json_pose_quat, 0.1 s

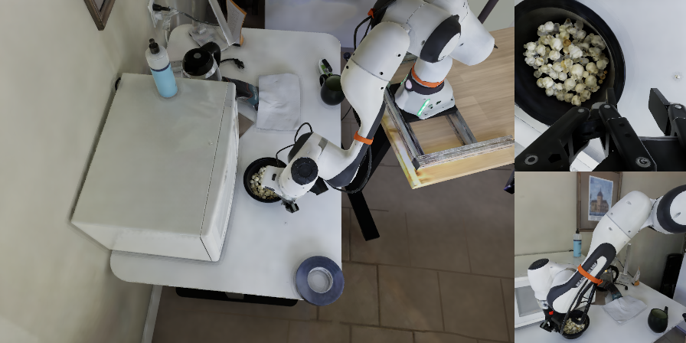R 594 277 112, 5 -21 -98, -22 95 -22, 38. Camera 782 720 1275, -10 -43 -90, -97 23 0
{"arm": {"position": [0.594, 0.277, 0.112], "rotation": [0.012, -0.115, 0.987, -0.110], "gripper": 0.038}}

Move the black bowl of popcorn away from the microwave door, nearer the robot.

{"arm": {"position": [0.593, 0.269, 0.085], "rotation": [0.013, -0.115, 0.987, -0.109]}}
